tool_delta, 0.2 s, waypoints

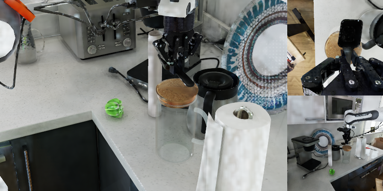R 84 570 1069, -1 100 0, 89 1 47, 20. Camera 841, 0 52 85, 100 0 0

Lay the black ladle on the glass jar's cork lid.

R499501506500500500480
